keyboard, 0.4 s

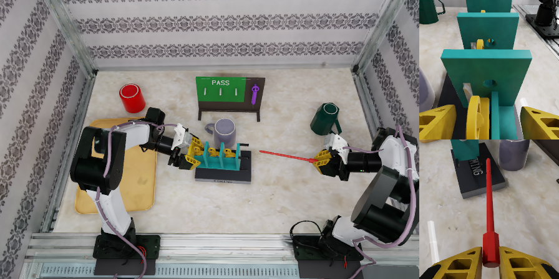R 296 810 401, -79 54 29, 37 4 93, 12. L -63 859 456, 93 32 -16, -16 -5 -99, 52. Camera 963, -3 86 51, 100 3 0

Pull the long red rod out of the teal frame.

R> d29 f33 w18 i1 e7 x12 L> d11 f1 s7 i1 q2 j1 x15
